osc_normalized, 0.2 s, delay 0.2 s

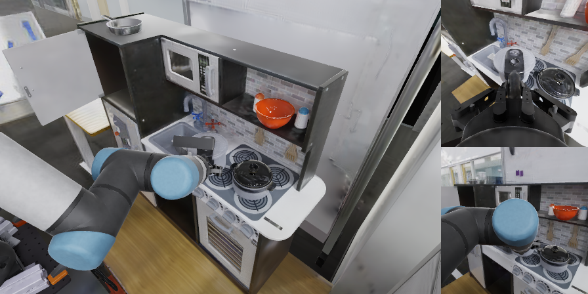R 520 -250 121, 65 40 -64, 52 -85 0, 28. Camera 142 -620 628, 60 48 -64, 63 -78 0

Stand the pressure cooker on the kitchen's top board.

[-0.024, 0.009, 0.272, 0.001, 0.001, -0.102, 1.00]
